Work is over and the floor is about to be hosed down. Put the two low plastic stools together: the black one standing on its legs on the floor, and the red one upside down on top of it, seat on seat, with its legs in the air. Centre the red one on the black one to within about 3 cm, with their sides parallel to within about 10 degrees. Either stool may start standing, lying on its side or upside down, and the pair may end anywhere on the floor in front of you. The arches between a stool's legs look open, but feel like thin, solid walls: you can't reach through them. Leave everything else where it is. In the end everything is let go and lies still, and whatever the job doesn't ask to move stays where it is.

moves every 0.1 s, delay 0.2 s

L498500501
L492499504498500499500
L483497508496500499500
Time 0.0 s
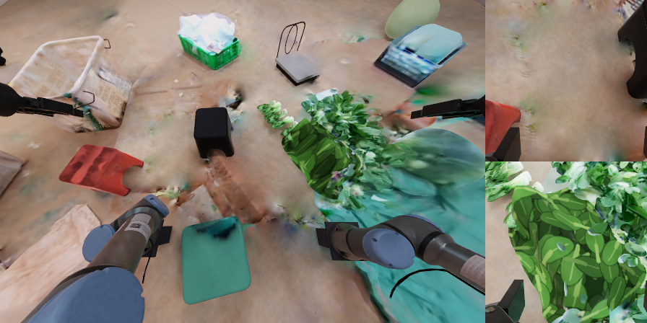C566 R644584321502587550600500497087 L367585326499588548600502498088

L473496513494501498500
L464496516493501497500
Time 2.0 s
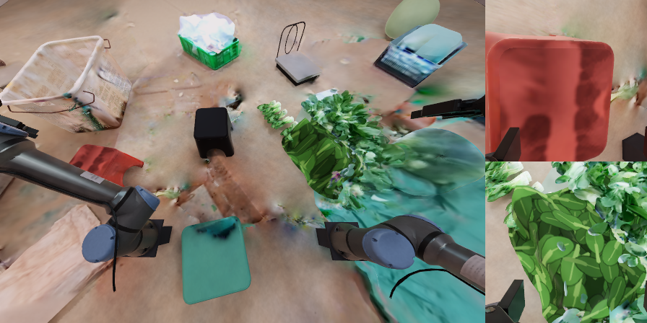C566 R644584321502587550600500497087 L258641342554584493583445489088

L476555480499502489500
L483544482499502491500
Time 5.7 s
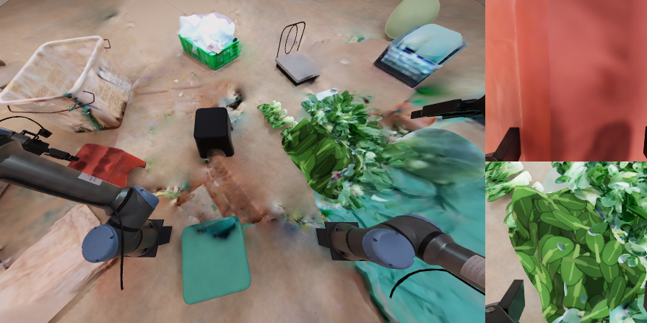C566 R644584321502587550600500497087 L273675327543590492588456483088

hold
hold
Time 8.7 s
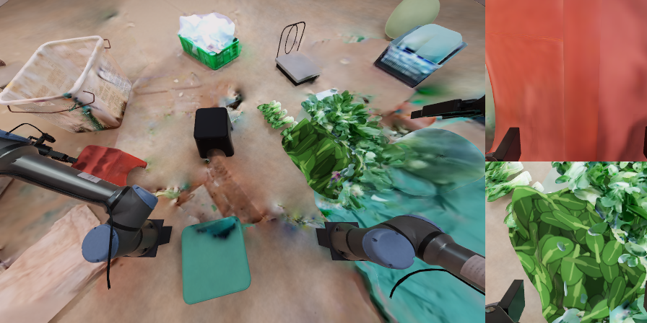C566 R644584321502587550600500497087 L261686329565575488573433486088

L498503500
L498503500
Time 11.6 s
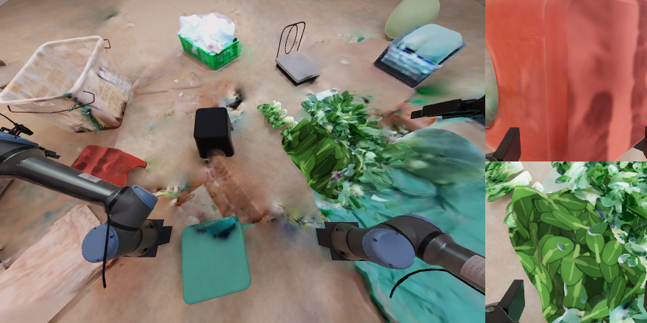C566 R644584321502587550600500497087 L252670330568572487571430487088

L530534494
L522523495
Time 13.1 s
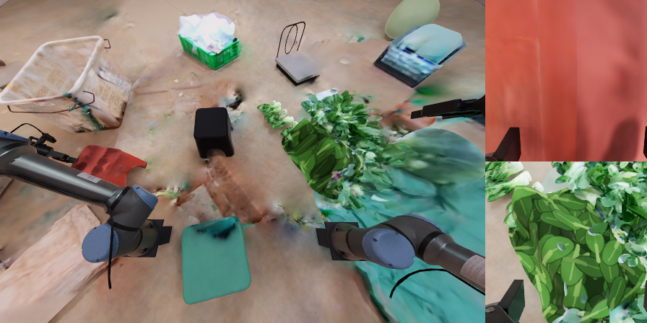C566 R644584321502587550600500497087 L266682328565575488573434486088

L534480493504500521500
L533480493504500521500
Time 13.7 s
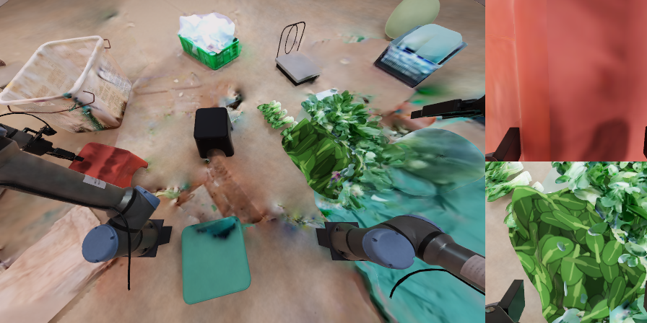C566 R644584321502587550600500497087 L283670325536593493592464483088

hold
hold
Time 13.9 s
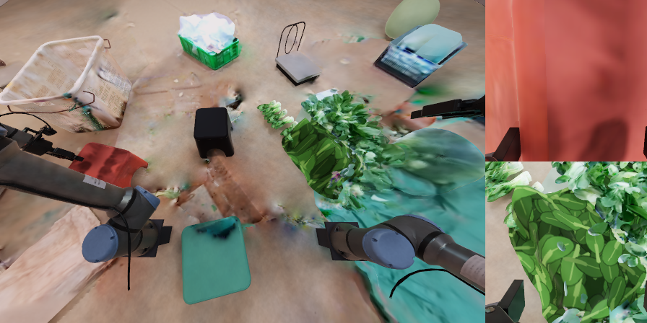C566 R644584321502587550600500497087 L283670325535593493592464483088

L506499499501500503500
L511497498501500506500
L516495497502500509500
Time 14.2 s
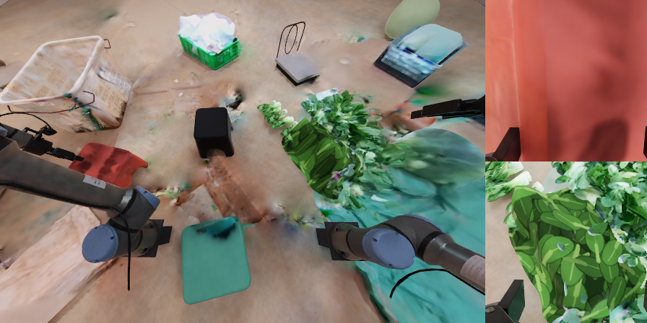C566 R644584321502587550600500497087 L283670325535593493592464483088

L515495497501500509500
L513496497501500508500
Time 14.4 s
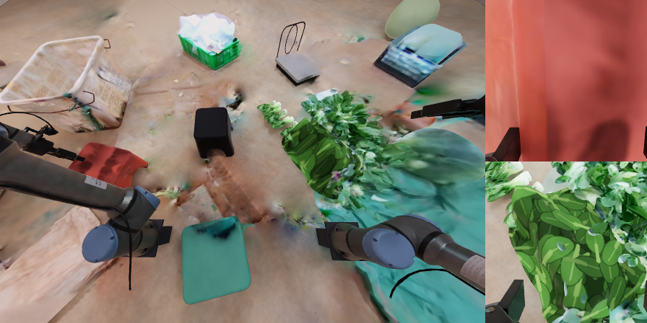C566 R644584321502587550600500497087 L285669324531595494593469483088

L513496497501500507500
L514496497501500508500
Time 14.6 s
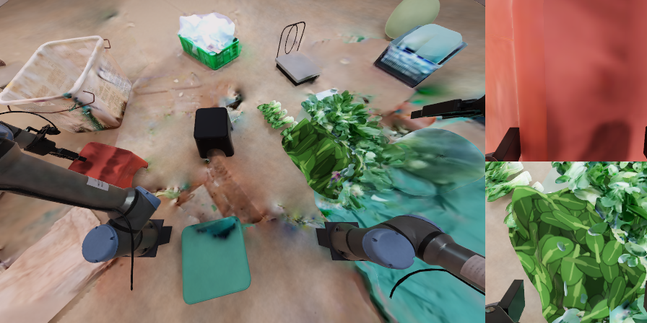C566 R644584321502587550600500497087 L287668324525597495595475482088

L516496496502500509500
L516496497501500509500
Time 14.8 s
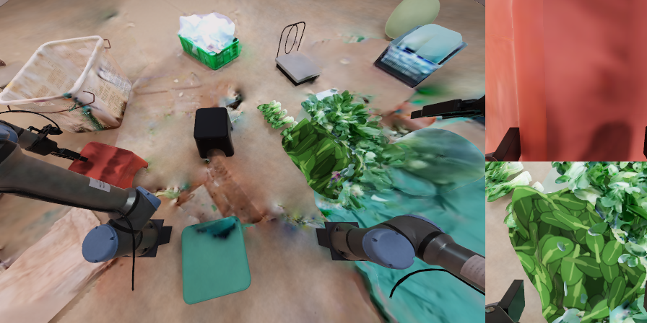C566 R644584321502587550600500497087 L289667324520598496596479482088

L513497497501500507500
L514498497501500507500
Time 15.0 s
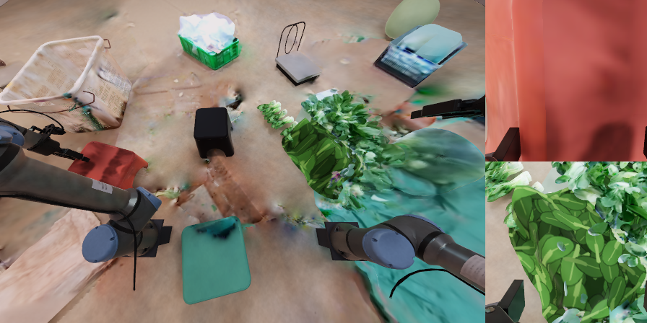C566 R644584321502587550600500497087 L292666323514599498597486482088

L514498497502500508500
L517497496501500509500
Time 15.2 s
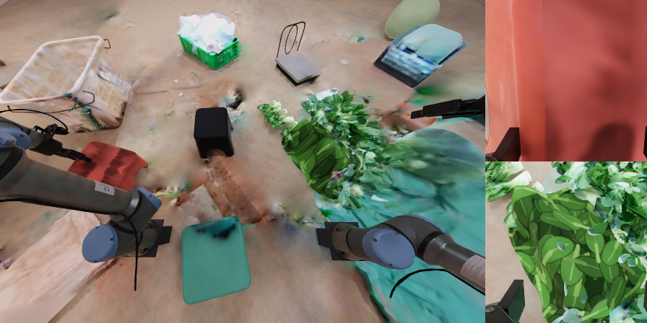C566 R644584321502587550600500497087 L295665323508600499598491482088

L516497496501500509500
L513498497501500507500
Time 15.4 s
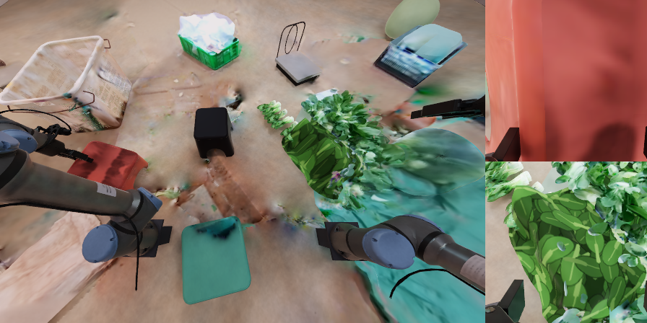C566 R644584321502587550600500497087 L297664322504600500598496482088

L513499497501500508500
L514499497501500508500
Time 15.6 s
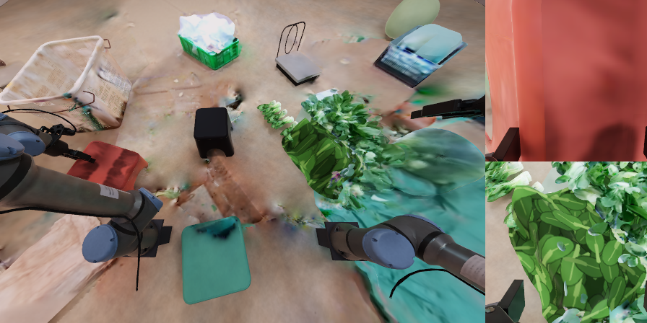C566 R644584321502587550600500497087 L300664322498600501598502482088

L517498496501500509500
L516499497502500509500
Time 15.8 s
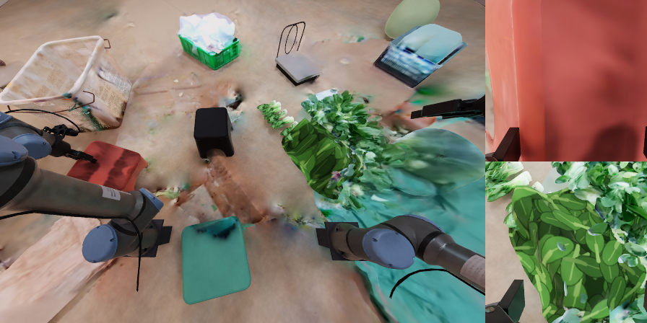C566 R644584321502587550600500497087 L302663321491600502598509482088

L513499497501500508500
L513500497501500508500
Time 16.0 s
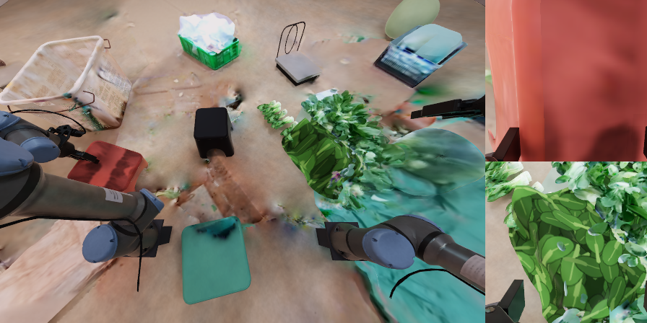C566 R644584321502587550600500497087 L305663321487599503598513482088

L514499497501500507500
L516499496501500508500
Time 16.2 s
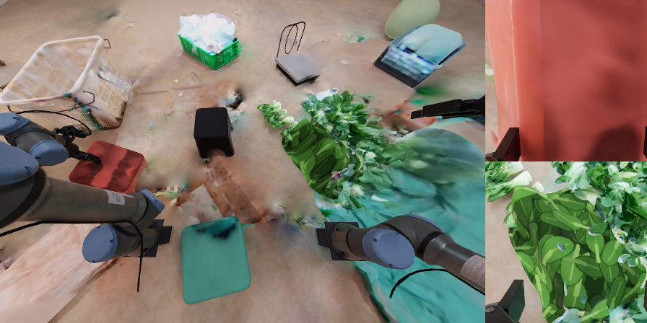C566 R644584321502587550600500497087 L307662320482598504597518482088

L516499496501500508500
L514500497501500508500
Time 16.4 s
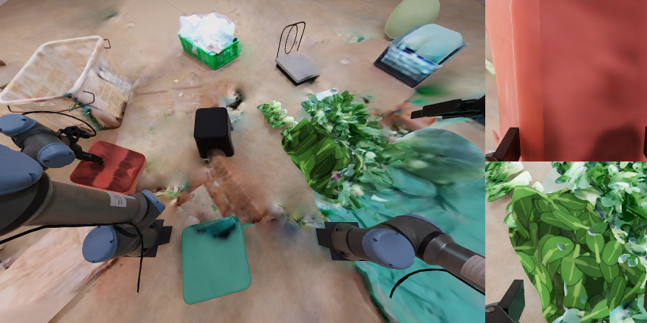C566 R644584321502587550600500497087 L309662320477597505596523482088

L514500497501500507500
L515499497501500506500
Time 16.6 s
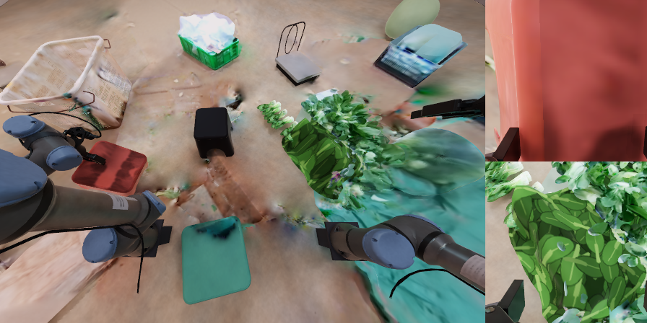C566 R644584321502587550600500497087 L312662319472596505594528483088

L516499497501500506500
L516499497501500506500
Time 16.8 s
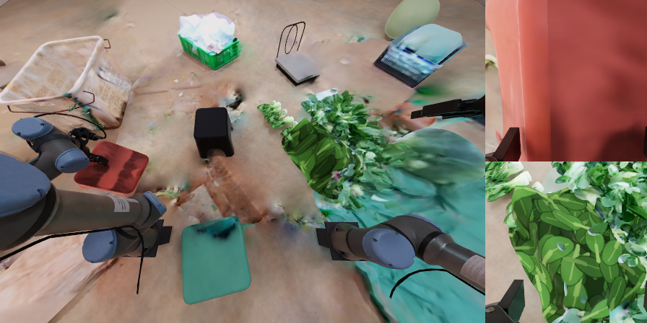C566 R644584321502587550600500497087 L315662319468595506593533483088

L515499497501500506500
L515500496501500506500
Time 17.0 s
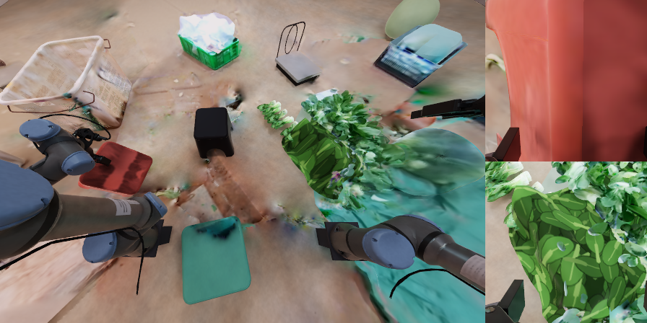C566 R644584321502587550600500497087 L318661318464593507592536483088

L515500497501500506500
L516501497501500506500
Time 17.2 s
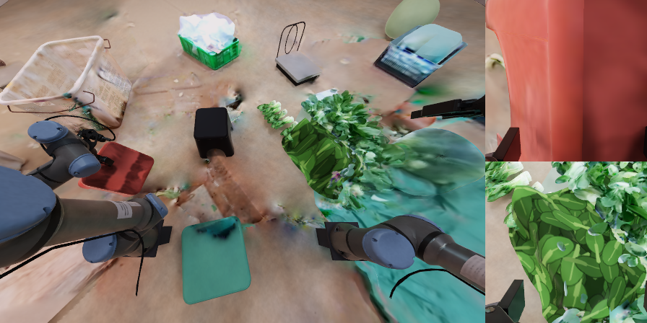C566 R644584321502587550600500497087 L321661318461592508590540483088

L516501497500500506500
L515501496501500506500
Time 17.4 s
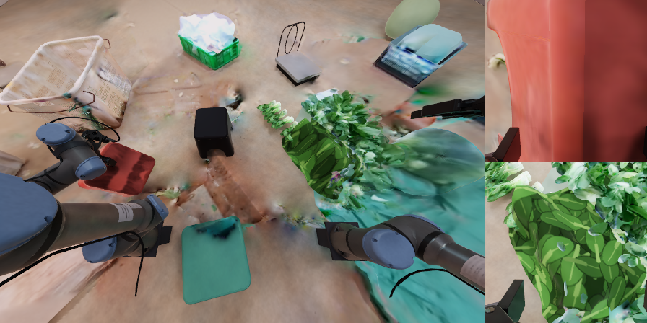C566 R644584321502587550600500497087 L323661317457590508589543484088

L515501496501500505500
L515502496501500505500
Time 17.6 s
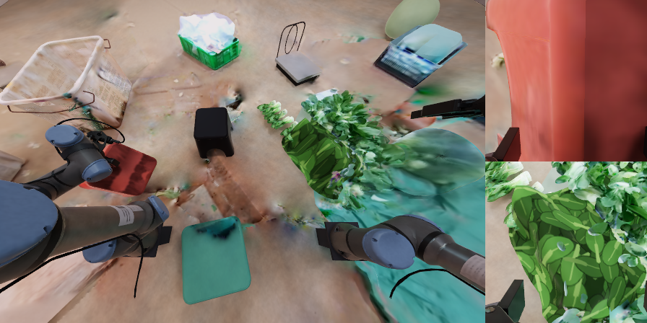C566 R644584321502587550600500497087 L326661317454588509587547484088

L515502497500500505500
L515503497500500506500
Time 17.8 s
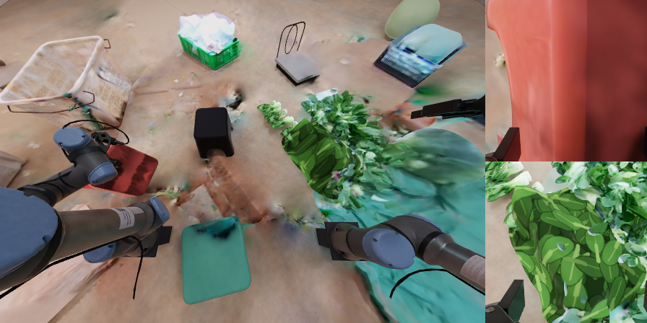C566 R644584321502587550600500497087 L329661316451587510585550484088

L515503497501500505500
L516504497501500505500
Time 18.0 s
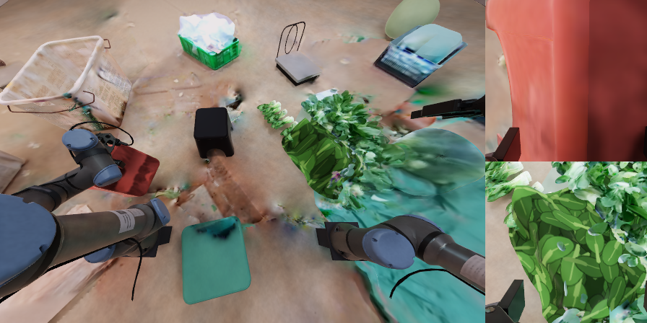C566 R644584321502587550600500497087 L332661316448585510584553484088

L516504497501500505500
L515504497500500506500
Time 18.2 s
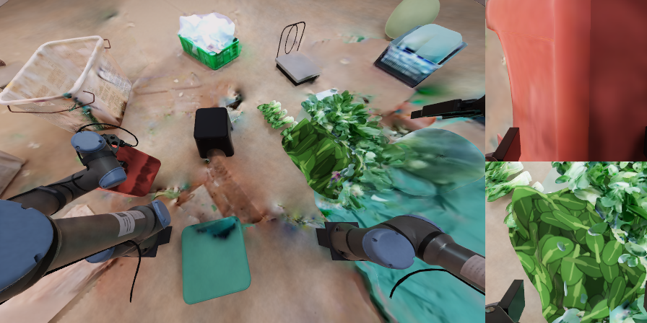C566 R644584321502587550600500497087 L334662315445583511582556485088

L515505497501500505500
L514505497500499505500
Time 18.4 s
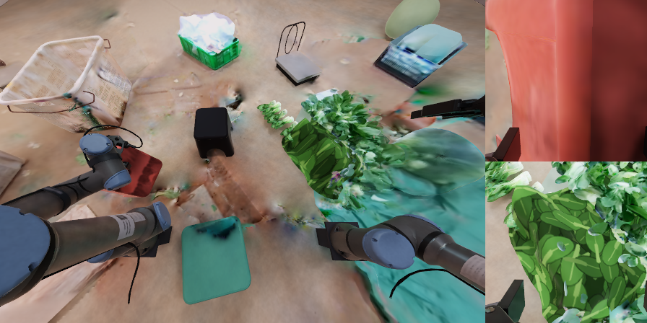C566 R644584321502587550600500497087 L337662315443581511580558485088

L515505496501499505500
L514505497500500505500
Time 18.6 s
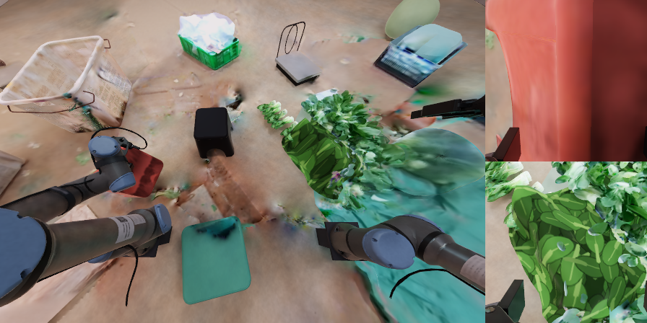C566 R644584321502587550600500497087 L340663314440579512578561485088

L515506496501500505500
L514506497500500505500
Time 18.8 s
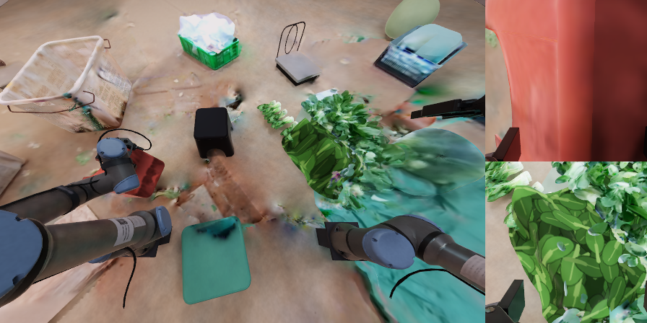C566 R644584321502587550600500497087 L343664314437577512576564486088

L515506496501500506500
L514507497500500504500
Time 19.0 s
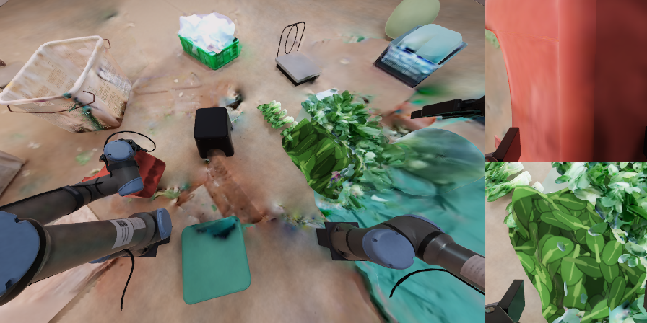C566 R644584321502587550600500497087 L346665313435575512574566486088

L514509497
L513509497
